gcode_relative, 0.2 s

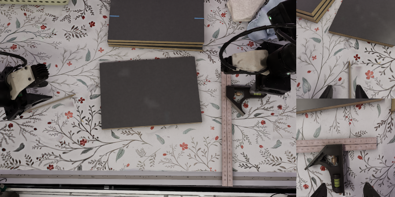R 295 -232 70, 4 29 -96, 100 -6 3, 52. L 262 250 66, 29 -69 -67, -93 -36 -4, 30. Camera -7 -1 875, 30 1 -95, 1 -100 -1

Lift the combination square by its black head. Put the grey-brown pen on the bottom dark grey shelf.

T1 G91 G1 X0.1 Y0.1 Z-5.4 A-0.2 B-0.3 C0.4 S52.5
T2 G91 G1 X-0.2 Y0.5 Z-5.9 A0.2 B0.1 C0.0 S28.8
